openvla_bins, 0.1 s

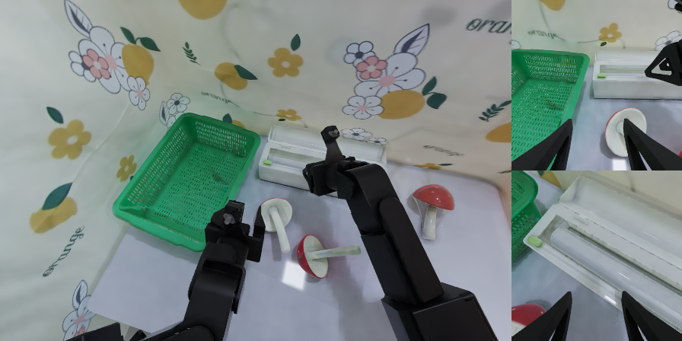R 148 1 568, -25 -12 96, 95 -23 22, 51. L -20 79 468, 22 -60 77, 97 20 -13, 51. Base. Camera 610, -1 -51 -86

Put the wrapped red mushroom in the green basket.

148 137 124 123 130 136 131 128 128 128 128 128 128 132 128 128 128
